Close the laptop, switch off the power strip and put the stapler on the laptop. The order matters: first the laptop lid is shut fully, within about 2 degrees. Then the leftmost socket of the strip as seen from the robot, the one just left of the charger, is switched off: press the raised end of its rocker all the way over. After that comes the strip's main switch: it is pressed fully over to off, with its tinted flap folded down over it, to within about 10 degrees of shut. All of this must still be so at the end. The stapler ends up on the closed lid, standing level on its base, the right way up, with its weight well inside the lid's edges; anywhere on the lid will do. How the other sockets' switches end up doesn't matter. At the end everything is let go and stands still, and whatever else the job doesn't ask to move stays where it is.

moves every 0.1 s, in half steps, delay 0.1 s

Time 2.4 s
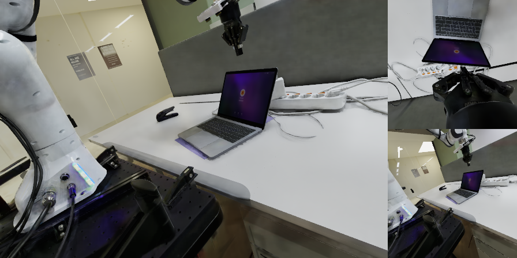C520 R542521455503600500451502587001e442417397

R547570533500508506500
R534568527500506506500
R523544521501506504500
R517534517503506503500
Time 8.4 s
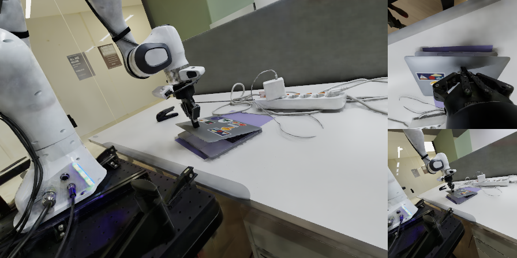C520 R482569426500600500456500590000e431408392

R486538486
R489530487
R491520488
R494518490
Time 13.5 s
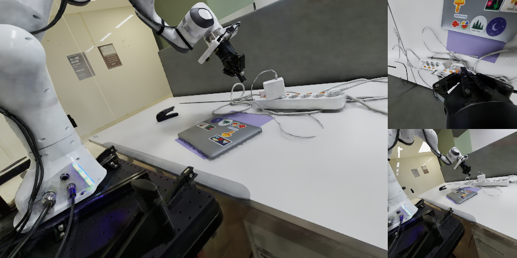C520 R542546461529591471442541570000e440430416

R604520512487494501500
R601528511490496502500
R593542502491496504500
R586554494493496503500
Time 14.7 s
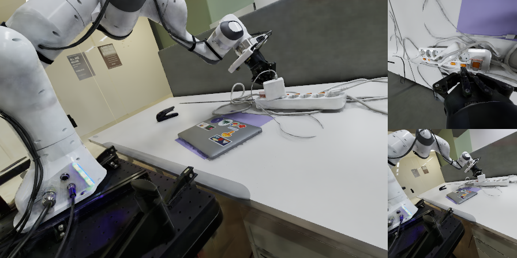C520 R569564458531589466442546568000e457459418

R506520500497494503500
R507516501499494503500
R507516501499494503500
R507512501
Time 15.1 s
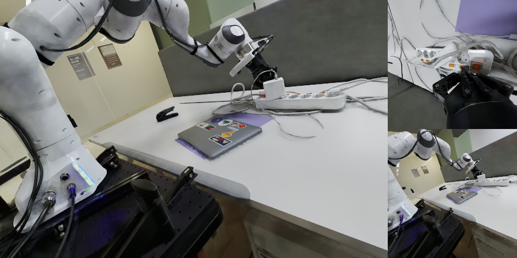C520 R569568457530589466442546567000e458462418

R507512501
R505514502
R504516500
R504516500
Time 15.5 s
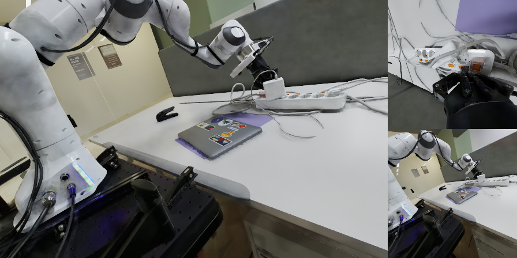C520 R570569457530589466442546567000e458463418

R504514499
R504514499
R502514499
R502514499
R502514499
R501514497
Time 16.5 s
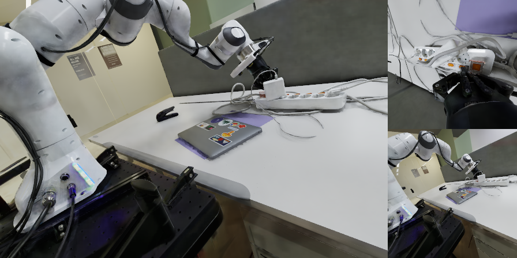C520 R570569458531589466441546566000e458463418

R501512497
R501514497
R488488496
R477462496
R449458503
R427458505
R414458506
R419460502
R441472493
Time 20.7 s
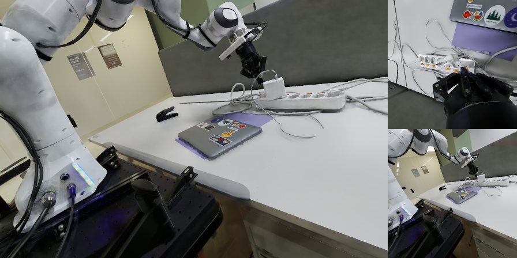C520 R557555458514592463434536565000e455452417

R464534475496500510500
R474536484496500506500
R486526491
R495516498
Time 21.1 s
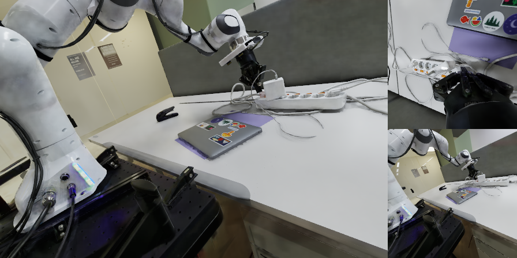C520 R553562455509592461432534565000e456454417

R511502511
R524492523
R531492529
R532496526
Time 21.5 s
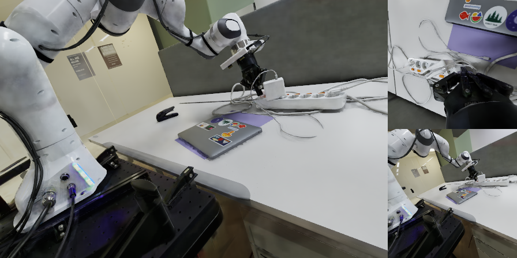C520 R554565457509592462432534565000e457458417

R523498519
R519502514
R514504509
R512502508
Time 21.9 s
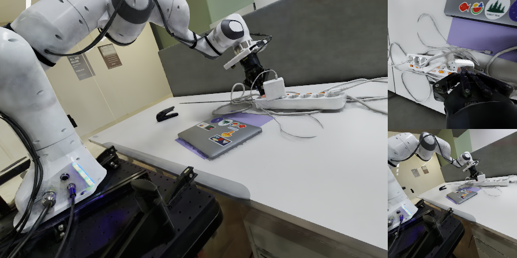C520 R558567460509592462432534565000e459467417

R509502505
R503502503
R500506500
R497510499
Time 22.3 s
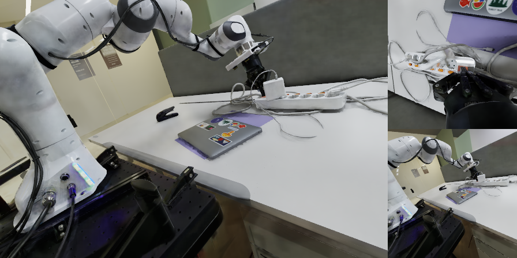C520 R559568461509592462432534565000e460472417

R497510499
R497510497
R495510498
R495510498
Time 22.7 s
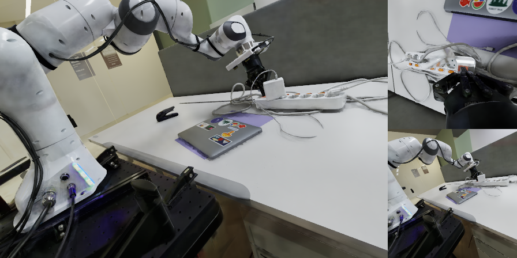C520 R559568461509592462432534565000e461473417

R495510498
R495510498
R495510498
R494510496
R494510496
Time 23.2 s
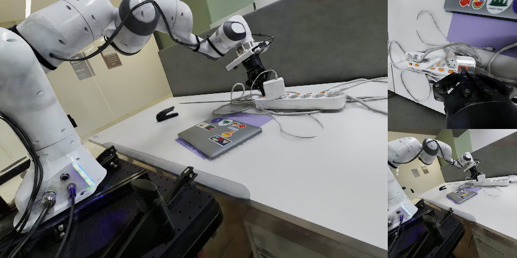C520 R560568461509592462432534565000e461472417

R494510496
R494510496
R494510496
R494510496
R491470506507500501500
R490432513515500500500
R475398523525500499500
R455366527528502500500
R422372527529502508500
R396392524529502512500
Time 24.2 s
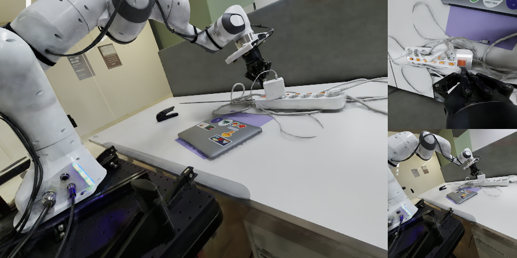C520 R561559467512596474434527570000e460462416

R381418521526500518500
R399446506519498514500
R398458504519498514500
R396464509520498513500
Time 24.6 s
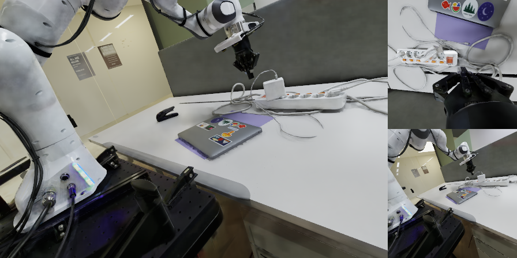C520 R551548474507599488434514574000e455445413

R388464517523498515500
R404466508517498510500
R402470507509502507514
R399476510503506503509
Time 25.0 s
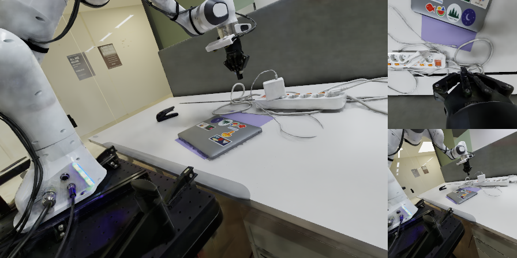C520 R540546480501600499434502575001e452437411

R391480518501512502506
R406482512498512501500
R404486512498514501509
R402490513497514499509
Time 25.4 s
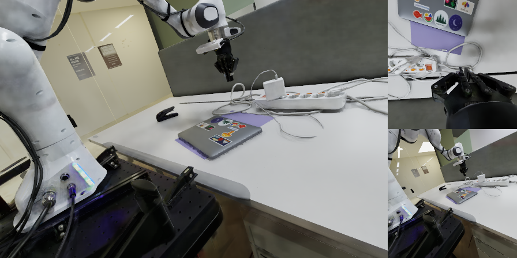C520 R528546486499600501437499577010e447432411

R396492515497516499507
R413490509497514499500
R409490510497514499508
R408490511497516499508
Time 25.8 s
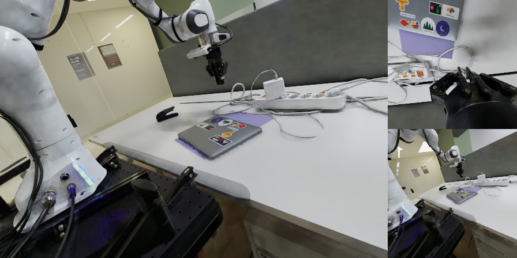C520 R518548491499600501441499580017e443430413

R401492516497518499508
R415490508497514499500
R413490509497514499509
R411490509497514499509
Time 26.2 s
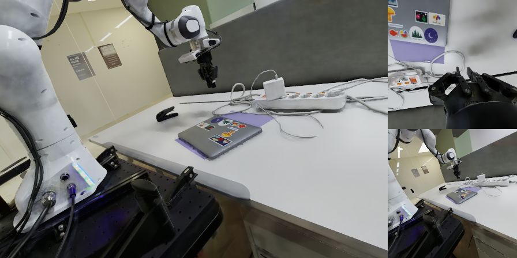C520 R507550496499600501446499584026e439428415

R405492514497516499507
R419490507497514499500
R415490508497514499508
R414490511497516499508
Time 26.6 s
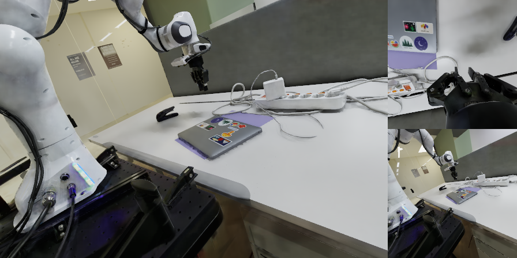C520 R497551502499600501451499587035e435428418

R405492514497518499507
R419490508497514499500
R418490509497514499508
R416492510497516499508
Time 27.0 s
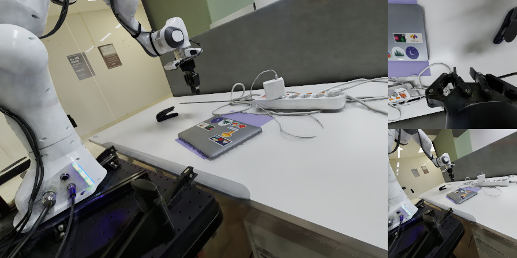C520 R486553508499600501456499590043e431428420

R409494515497516499508
R423492507499514498500
R422494510499514496509
R420496510497516497509
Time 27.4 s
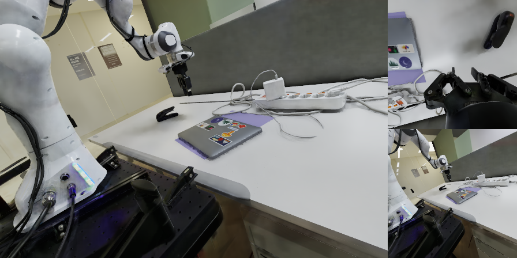C520 R475554513499600501462499592051e427428422

R412498516497516497507
R428496509497514497500
R427500512497514497508
R426504514497516497508
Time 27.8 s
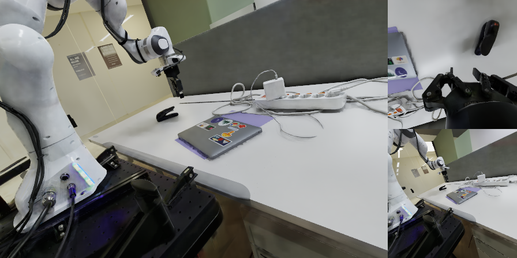C520 R464555518499600501468499595060e423428424

R422508520497516497508
R437506514499514496500
R433506522499514496508
R433506527499514496508
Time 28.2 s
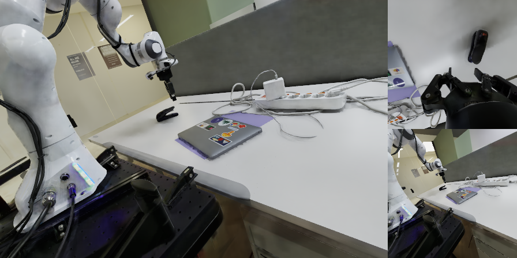C520 R453556522499600500474499596068e419429426

R428506531499516496509
R439506526499514496500
R444506522497512497508
R454504518497512497508
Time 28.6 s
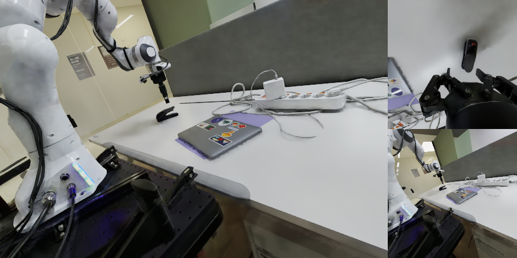C520 R442558527499600501479499598076e415431429

R461502516497510497508
R466500511497510497500
R471498507497508497500
R475496503497508497500
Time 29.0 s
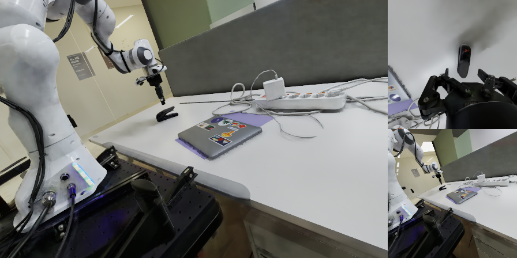C520 R436559531499600501483498599084e413433431

R479496502495506498500
R480496499495506498500
R482496498495506498500
R480496497495506498500
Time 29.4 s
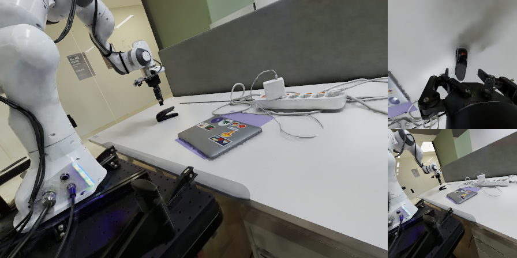C520 R434560533499600502485498599084e411434432

R483494494495506498500
R488492492495504498500
R492492490495504498500
R496492489495504498500
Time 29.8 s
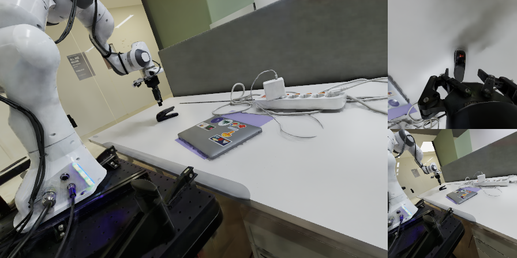C520 R432560534499600502486498599084e411434432

R495492487495504498500
R497492486495504498500
R495492487495502498500
R496492489
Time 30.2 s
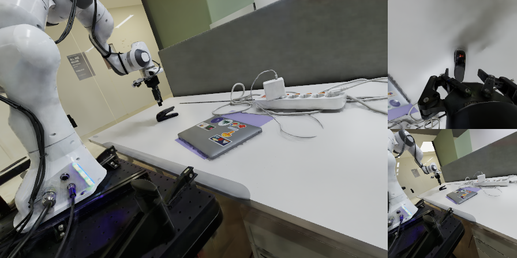C520 R432561534499600502487498599084e410434432

R496490491
R499490492
R501492493
R502494495
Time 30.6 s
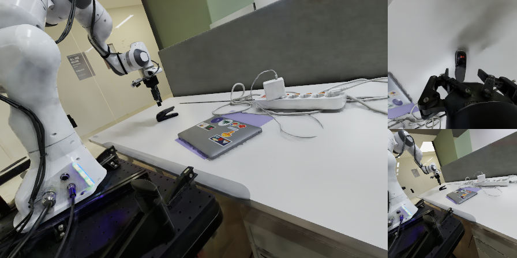C520 R431560533500600500488500599084e409434432

R500496496
R498498494
R498500494
R498502494
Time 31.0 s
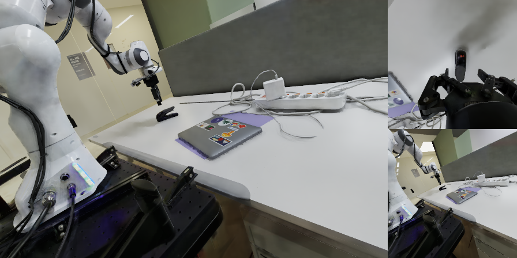C520 R431559533500600500488500599084e409434432

R498502494
hold
hold
hold
hold
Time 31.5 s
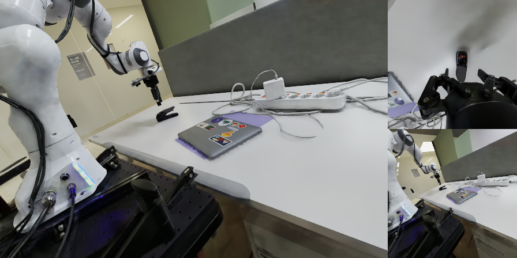C520 R431559532500600499488501599084e409433432

hold
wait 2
R500526504
R502552506
R504572509
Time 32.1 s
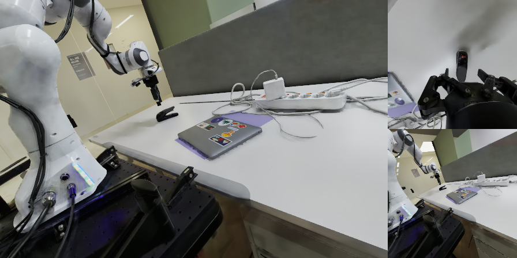C520 R431560531500600499488501599084e409434432

R506582515502502499500
R507578517
R506568521
R506556526
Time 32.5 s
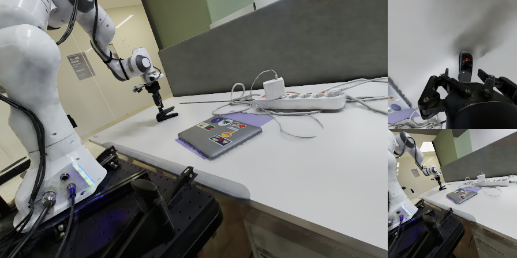C520 R431569530500600498488502599084e409437434

R507546529
R507540529
R507536529
R507536527
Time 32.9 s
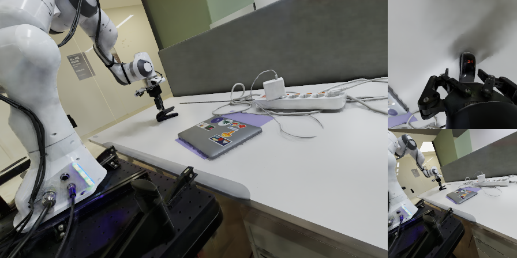C520 R431574530500600498488502599084e410440436

R506536526
R506538526
R506532526502502499460
R506526526503502501460
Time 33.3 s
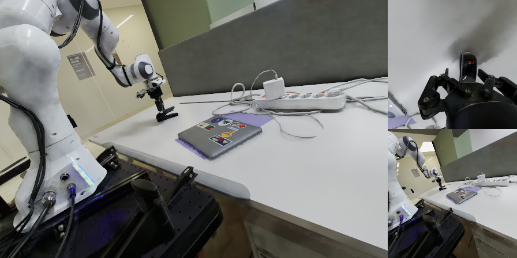C520 R431576530500600498488502599083e410442437

R506522526504502500460
R505518524504502499460
R505518524504500499460
R506518521502500499460
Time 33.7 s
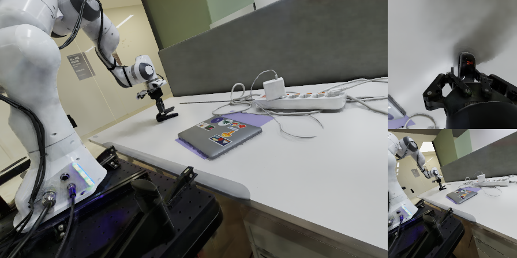C520 R431577531500600499488501599051e410443437

R505518517502500499460
R504514511500500500462
R502514506500500500463
R503514501500502500463
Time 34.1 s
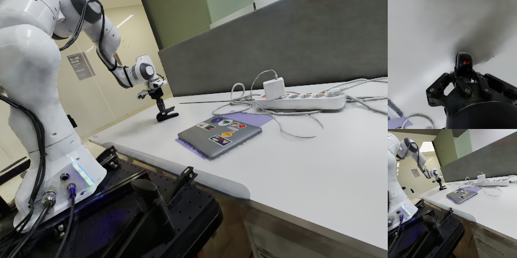C520 R432578533500600500488500599038e410445438

R501514497
R500514496
R500514496
R500514494
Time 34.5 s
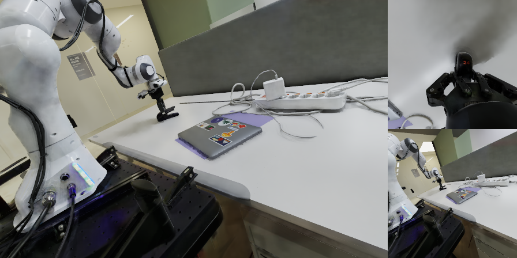C520 R432578534500600501489500599037e410445438

R500514494
R500514494
R500514494
R500514494
R500514494
R500514494
R500514494
R500514494
R500514494
R500514494
R500514494
R500514494
R500514494
R500492494
R500468494
R500446494
R500424494
R500426494
R497432488
R498444484
R498454479
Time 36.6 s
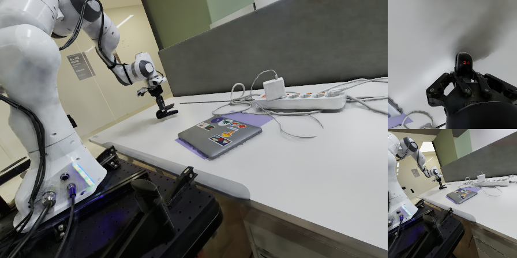C520 R432574536500600502489498599037e410444437

R497460477
R497460477
R497462482
R499466486
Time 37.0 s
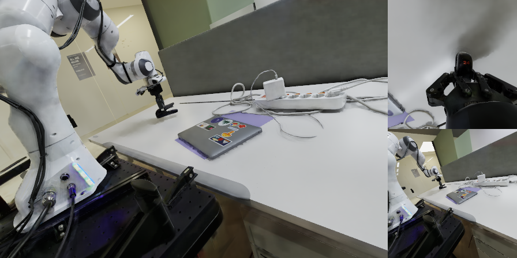C520 R432571534500600500489500599037e410442436

R500476489
R501490493
hold
R503506501
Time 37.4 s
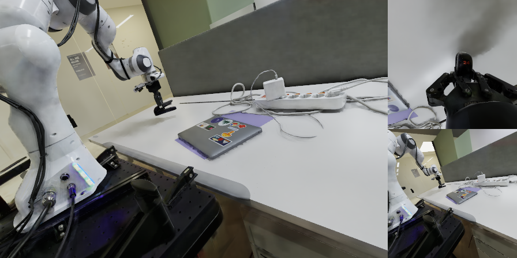C520 R431567533500600500489500599037e410439435

R501508504
R503506507
R504504509
R504504509
R504504509
R504504509
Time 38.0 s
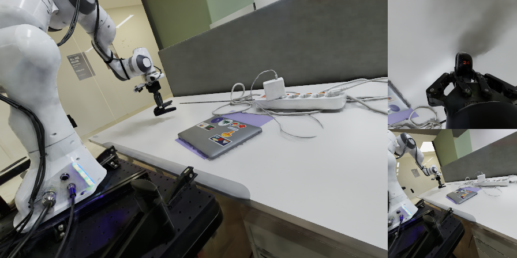C520 R431568532500600499489501599037e410438435

R502504510
R502504510
R517504483
R532504455
R542504434
R547498412
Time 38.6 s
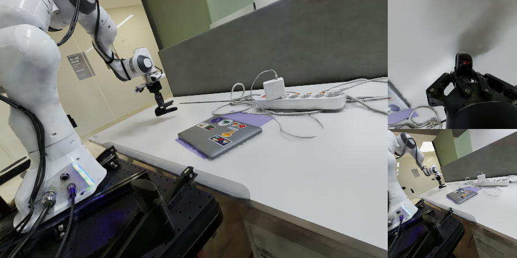C520 R434569531501600500490500600037e410438434

R546488400
R538480396499494503490
R535476393499494503490
R534476392501494502490
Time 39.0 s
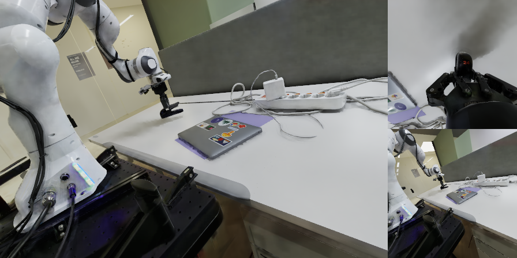C520 R443571520501600499492501600037e414434431

R533478394501494502490
R533480392501494502490
R534480392501494504490
R534480396501494504490
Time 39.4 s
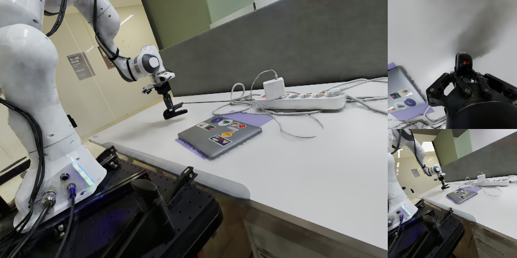C520 R450570508501600499491501600037e416428426

R534478396501494504490
R534478396503494503490
R531478399503496503490
R530478398
